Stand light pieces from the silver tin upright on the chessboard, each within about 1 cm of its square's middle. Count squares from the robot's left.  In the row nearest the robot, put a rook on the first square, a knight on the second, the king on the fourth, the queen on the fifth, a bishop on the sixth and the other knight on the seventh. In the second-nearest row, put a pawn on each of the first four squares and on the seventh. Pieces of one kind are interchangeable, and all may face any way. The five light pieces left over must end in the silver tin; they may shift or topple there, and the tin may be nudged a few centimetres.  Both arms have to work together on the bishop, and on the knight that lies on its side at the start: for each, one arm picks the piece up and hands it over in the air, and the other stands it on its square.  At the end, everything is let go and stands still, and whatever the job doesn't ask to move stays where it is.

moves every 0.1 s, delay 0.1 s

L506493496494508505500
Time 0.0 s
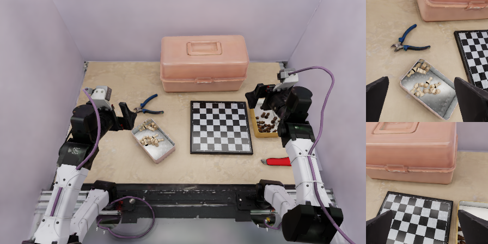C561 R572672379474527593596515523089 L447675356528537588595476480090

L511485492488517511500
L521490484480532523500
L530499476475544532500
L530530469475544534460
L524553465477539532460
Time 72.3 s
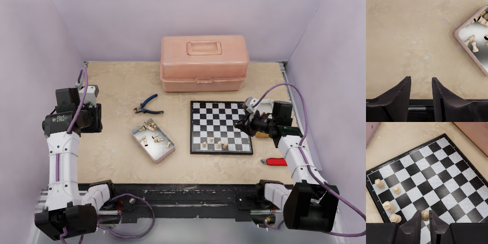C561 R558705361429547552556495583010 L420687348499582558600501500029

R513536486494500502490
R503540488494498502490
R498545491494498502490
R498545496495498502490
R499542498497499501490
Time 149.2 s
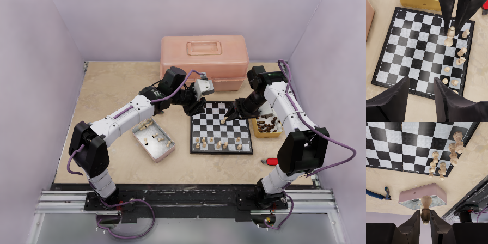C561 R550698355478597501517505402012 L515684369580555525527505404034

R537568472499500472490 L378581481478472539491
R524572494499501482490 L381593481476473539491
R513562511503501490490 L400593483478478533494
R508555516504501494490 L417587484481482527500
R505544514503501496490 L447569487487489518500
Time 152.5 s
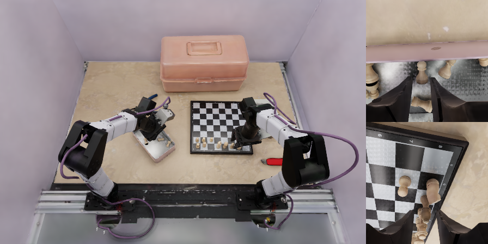C561 R559727349502600499518499402031 L468737363532591526561501421025

R503423504501492498500 L501501499
R507417502501485495500 L501501498
R516431506501466488500 L501501498
R523449511501450481500 L501501498
R528474517503438477500
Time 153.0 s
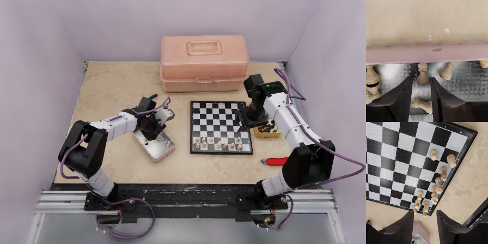C561 R560699358506599512539509408031 L468737363532591527561501421025

R531486523507431476500
R527492522510438481500
R521492525513447486500
R514494521511465491500
R508495514509478495500
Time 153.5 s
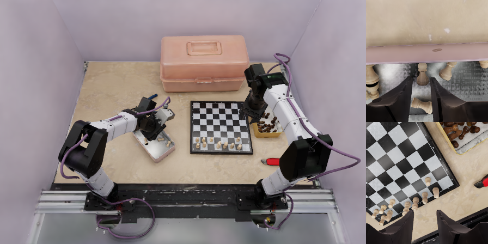C561 R569700364514597522588498453031 L468737363532591527562501421025

R503492510508488497500
R501492507508494499500
R501491505507497500500
R501491504507498500500
R500490505507499500500
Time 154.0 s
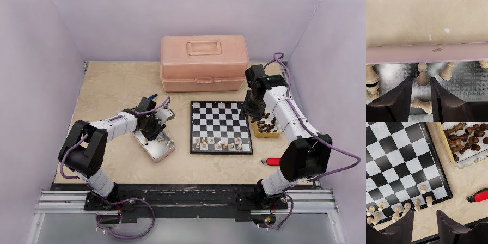C561 R569701365513596525592497462031 L468737363532591527562501421025

R500490504507499500500
R500489504507499500500
R500489504506499500500
R500488504506500500500
R500489504506500500500
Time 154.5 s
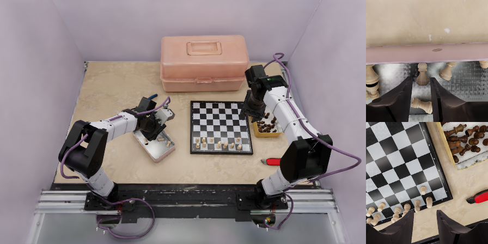C561 R569700365513595527593498462031 L468737363532591527562501421025

R500492503504500500500
R500496503
R500499502
R499500502
hold
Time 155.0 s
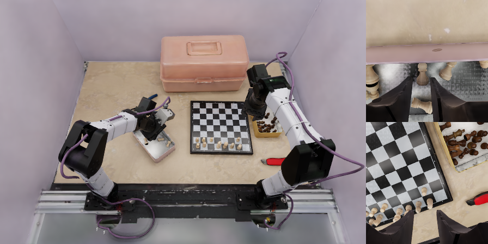C561 R570698366514594531592499462031 L468737363532591527562501421025

hold
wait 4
R500502500
R500503500
R500502500
R500502500
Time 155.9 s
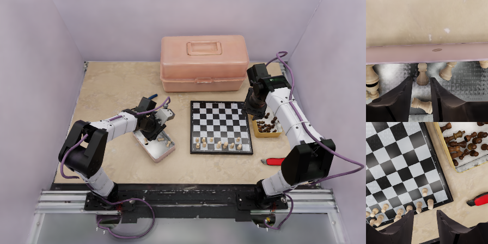C561 R570698366513594531592499462031 L468737363532591527562501421025

hold
hold
hold
L500500500499500500483
L500500500499500500483
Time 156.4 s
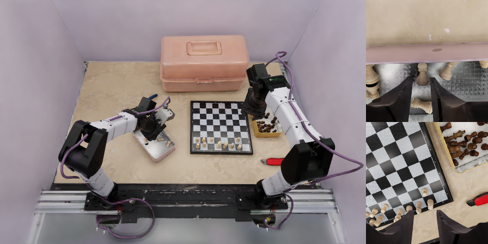C561 R570698367514594531592499462031 L468737363532591527562501421020

L500500500499500500488
L500500500500500500495
L501500500500500500495
L500500500500500500495
R496494500496506502511 L500494500500500500504
R491488501492512504511 L500489500
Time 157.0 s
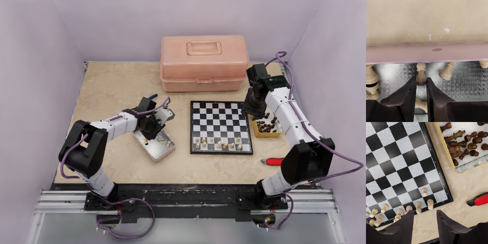C561 R570698367514594530592499462032 L468737363532591526562501421014

R480481502483528511508 L500475500
R470481498475541518500 L500461501
R459484492473552530484 L502443504
R453488486474560539484 L503430505504500498500
R453488480472561541488 L510419504506502495500
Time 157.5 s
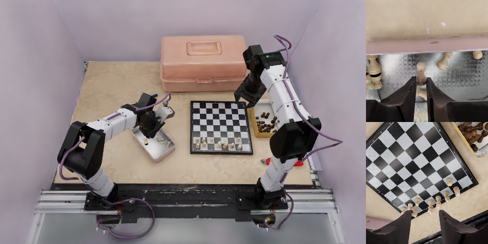C561 R559691375501599512569509428027 L468728363531592524562500421014

R452485486471559541500 L515415501507503492500
R458495491475545533500 L539412499511509483500
R466508494479534526500 L561409498516514475500
R477512492485521517500 L589423500520520462500
R485509495490513511500 L607437504524524453500
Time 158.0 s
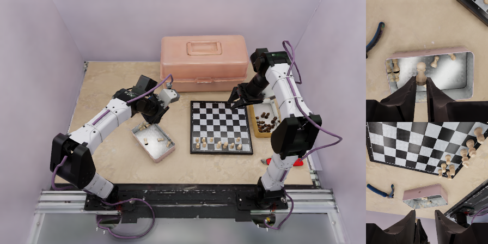C561 R549692372470595495521502402026 L482700365548582532553501415014

R489500498496507508500 L619453510525526444500
R492497497498505506500 L625463514525528440500
R493499495497504505500 L619462516523526440500
R494500493497503504500 L616459517521525440500
R494498493497503504500 L596485511519522447500
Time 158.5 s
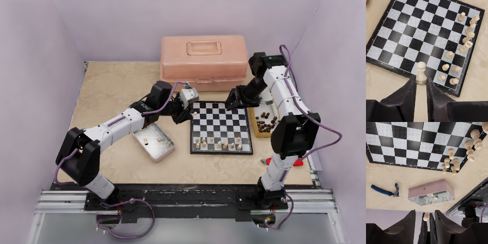C561 R548693374467594496517502401026 L515698368585546528533495406014

R495498492497502504500 L579510505517520453500
R495497492497502504500 L555509499515515463500
R495497492497502504500 L534501495513511471500
R495496493497502503500 L519484493512508478500
R497495495499502502500 L510461495512505483500
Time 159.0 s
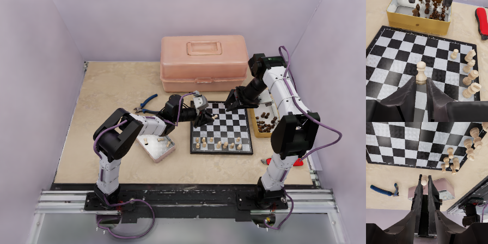C561 R547694373465593494515500401026 L536713371598514517518491402014

R498494495 L506452498513504485500
R500495496 L504462498510503489500
R500497497 L503468497508503491500
L503471498507502493500
R501502499 L502475498506502494500
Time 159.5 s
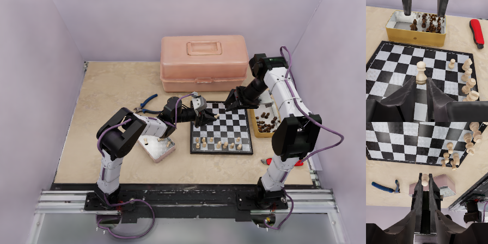C561 R546692372463593496513501401026 L537707371599504515515497401014

R501502499 L501479499505501495500
R501502499 L501482499504500496500
R501502499 L501487500503500498500
L500493500
R501502499
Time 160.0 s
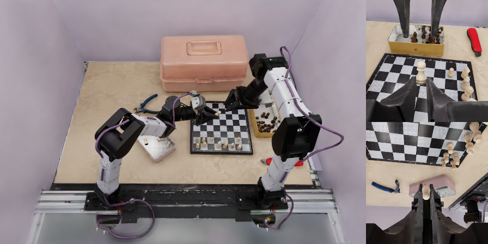C561 R546692372463593496513501401026 L538701371599499514514501401014

L500504501
L500505501
L500505501
L500505501
L500504501
L500504501
L501503501
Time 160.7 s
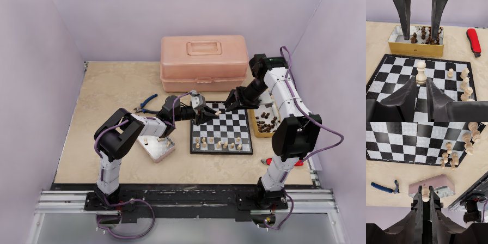C561 R546692372464593495513500401026 L538701371599499514514500401014

L501502501
hold
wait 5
R498503500
R496505500500499498500
R493510500500500497500
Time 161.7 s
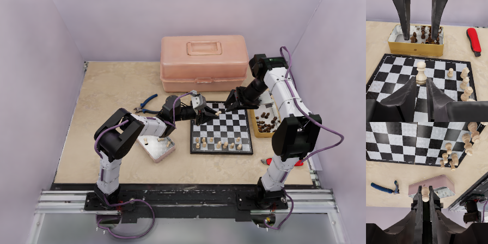C561 R547693371464593494513499401026 L538701371599499514514501401014

R491512501501500496500
R490511502501500496500
R490509505503501498500
R492507508504502499500
R493508507503502500500
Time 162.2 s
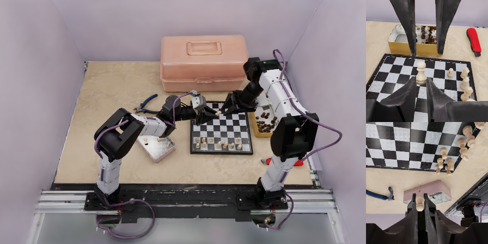C561 R544698370468594491515496401026 L538701371599499514514501401014

R492506507504502500500
R492502507504501500500
R492503507504501500500
R492502507504501501500
R493502506504501501500
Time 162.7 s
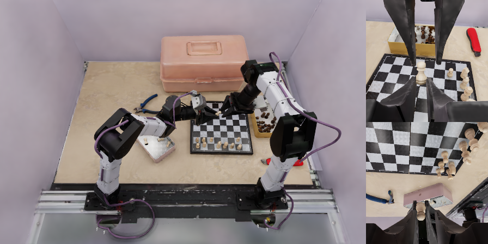C561 R543700370469595492515496401026 L538701371599499513513501401014

R494500506504501501500
R494497506504501501500
R494496506504501501500
R494496506504501501500
R495496505503501501500
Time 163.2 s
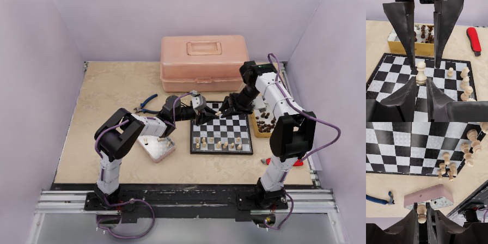C561 R542701370469595493515497401026 L538701371599500513513500401014

R497496503
R499496502
R500496501
R500496500
R500496500
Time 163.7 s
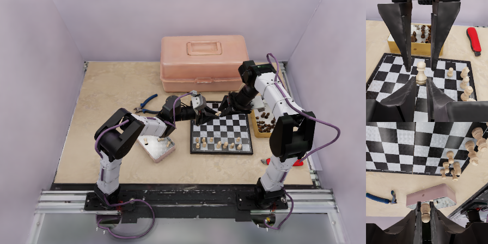C561 R542701371468595494514498401026 L538701371599500513513500401014

R500496500
R500497500
R500498500
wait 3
R500499500500500500480
R500499500500500500480
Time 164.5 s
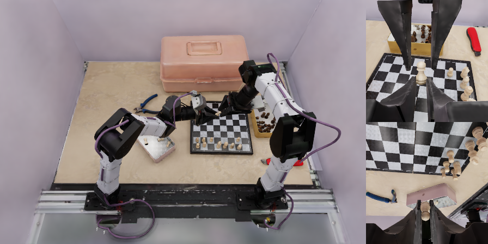C561 R542701371468595495514499401020 L538701371599500513513500401014

R500499500500500500486
hold
hold
hold
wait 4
L500500500499500500519
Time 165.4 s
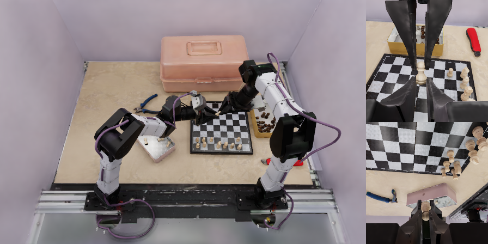C561 R542701371468595495514499401010 L538701371599499513513501401014

L499500500499500500519
L499500500499500500515
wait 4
L496499500
L493498499
L486496498
L480494496
R500499497500494498490 L467481494500497502500
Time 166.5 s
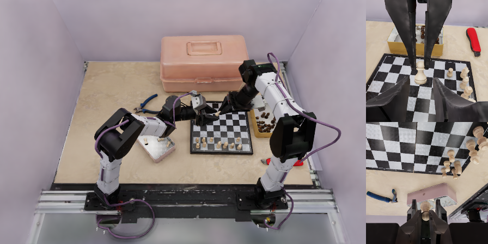C561 R542700371468595495514499401010 L537702371599500513513500401032

R500498495501487495490 L457464492500495502500
R500497491503471490490 L445445488501489506500
R501501486505456484490 L436437486500484510500
R503510481508441478490 L423456484496476517500
R507519476510432473490 L413481485490468523500
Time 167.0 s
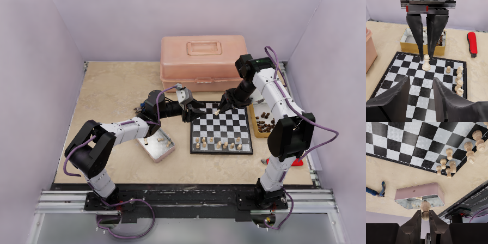C561 R539695369477597496544507411010 L519677367597501526526504403032

R511524476515429474490 L399517486481461529500
R514525481519428476490 L389543486474455532500
R515537488520437482490 L377557484468451533500
R513543497522446488490 L370560480465449533500
R509552509519463493490 L369557477462450529500
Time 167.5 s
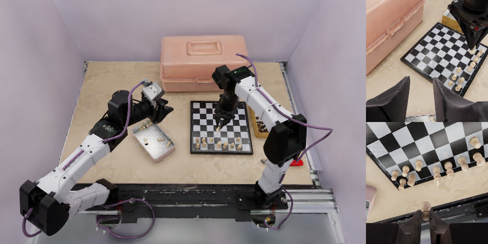C561 R541705355500600502596500471010 L480674361568531566569501428032

R505560519515476496490 L371547473462451525500
R500559525512487498490 L381535470464455518500
R498555524511493499490 L391528466465459514500
R497543522509496499490 L411523466469466509500
R500542516505497498490 L427520468472472505500
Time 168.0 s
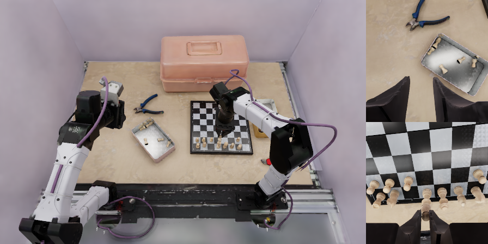C561 R542719356499599513599502490010 L439682356519565574597499476032

R502538509502498496490 L450520473478482503500
R505531505499498494490 L465516477483488502500
R502517509502499496490 L483511483489496501500
R502512510503499497490 L493506488493499501500
R502512509503499497490 L498503492496501501500
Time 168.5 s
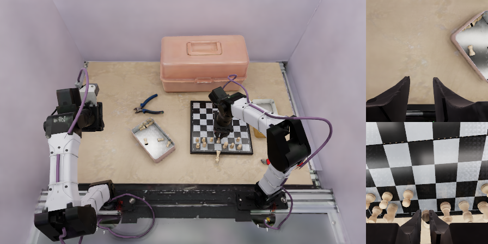C561 R541726357499599513600502490010 L421687349500580560600499502032

R503512508502499496490 L500502494497502501500
R503511506501499496490 L499501495
R503509503500499497490 L499501496
R502505501 L499501496
L499501497
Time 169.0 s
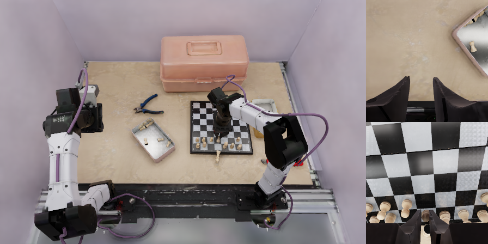C561 R542729359502599515600500491010 L421687348500581558600500500032

hold
hold
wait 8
R500501499
R500502499
R499504499
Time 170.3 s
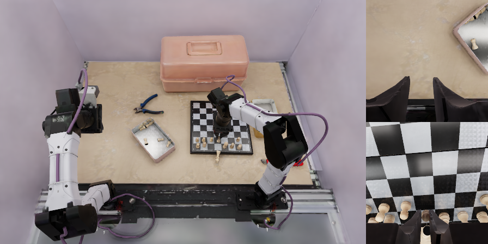C561 R542730359502599515600499492010 L421687348500582558600500500032

R499505500
R498504501
R498503502
R498502503
R498501503
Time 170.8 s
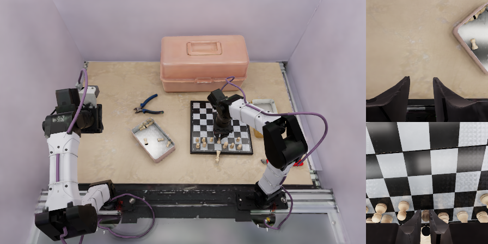C561 R543731358502599514600499492010 L421687348500582558600500500032

R498501502501500501517
R498501502501500501517
R499501501500500500516
hold
hold
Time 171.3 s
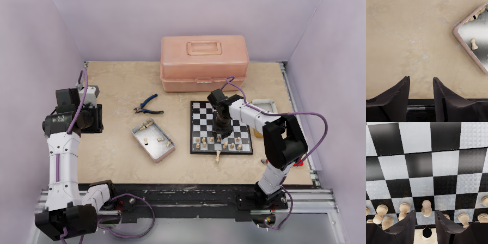C561 R542731359502599515600499492026 L421687348500582558600500500032

hold
hold
R500494501
R499486501
R499468501
R499451501
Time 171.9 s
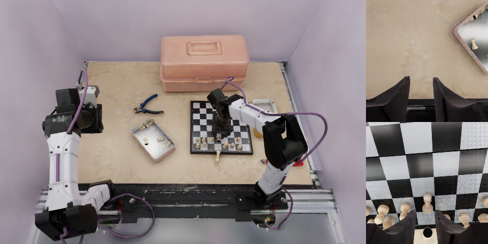C561 R542729360501599516600500492026 L421687348500582558600500500032

R503432498
R508420493500500500500
R528409487503500499500
R548403481505499498500
R577412475509498497500
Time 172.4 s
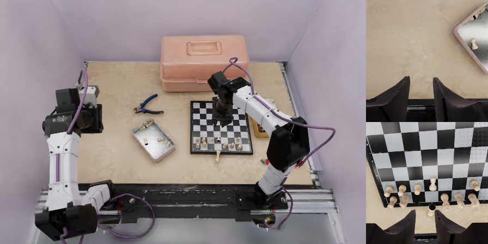C561 R542703363499598521600503493026 L421687348500582558600500500032

R598423473512498496500
R612451470515495494500
R615471470516492494500
R608492472516489495500
R600500483518486496500
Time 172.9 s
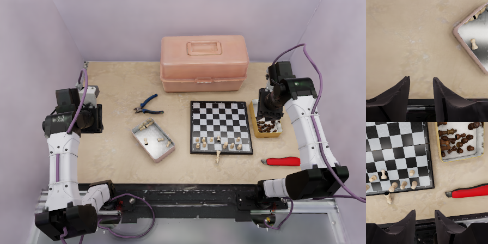C561 R586683353505593538599500485026 L421687348500582558600500500032

R580502495519483497500
R565500502520481497500
R538499508517481496500
R518499511514483497500
R504500512510487498500
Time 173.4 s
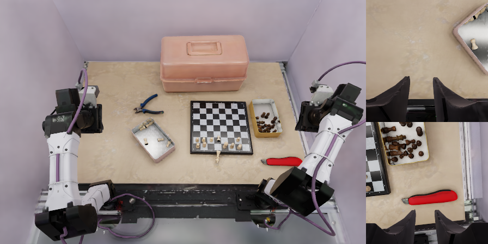C561 R612686348503586550600501492026 L421687348500582558600500500032

R500499510508491499500
R500498508507495499500
R501498506506497499500
R501498505505498499500
R501497504505498499500
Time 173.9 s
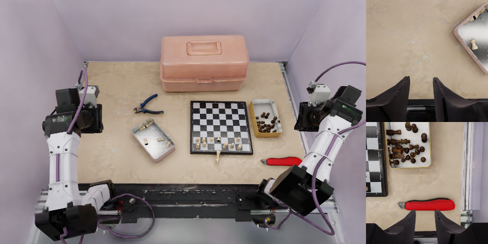C561 R612688350500585553600500499026 L421687348500582558600500500032

R500496504505499500500
R500495504505499500500
R500495503505499500500
R500495503505499500500
R500496503504499500500
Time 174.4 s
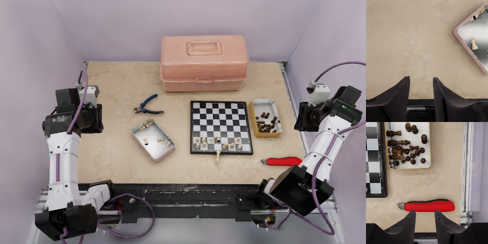C561 R612688350500584554600501500026 L421687348500582558600500500032

R499496502503499499500
R499496501
R500498500
hold
hold
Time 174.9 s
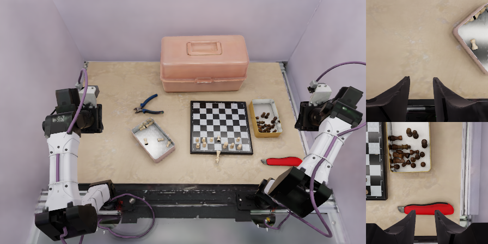C561 R612686351500582557600500501026 L421687348500582558600500500032

hold
hold
R492501502498501500515
R483500504496501500515
R462500509492502499510
R444498513488505498500
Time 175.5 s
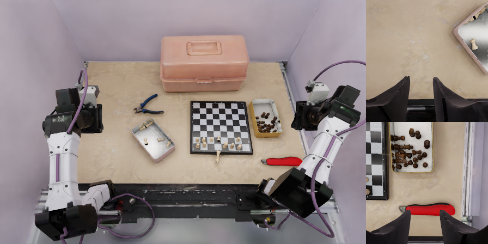C561 R609687352498583556600500503040 L421687348500582558600500500032

R425500515484509497500
R417501514481514496500
R414516513478519495485
R414531511475522493485
R421546506476524491488
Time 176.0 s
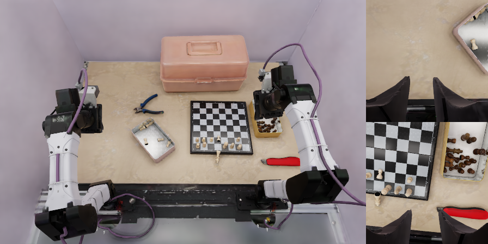C561 R572688360496592539599499513031 L421687348500582558600500500032

R426552505479523491500
R443553502485521491500
R454551501489518492500
R475545500495515494500
R488540501499512495500
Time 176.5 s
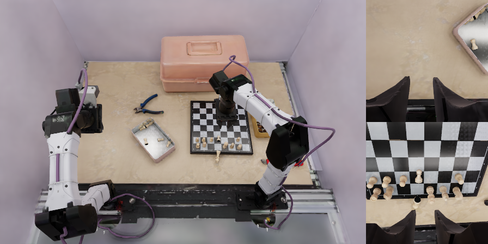C561 R542712360507599511600493499025 L421687348500582558600500500032

R499527501501509496500
R502517502501506496500
R502508503502504496500
R503506502501504495500
R505506499500503494500
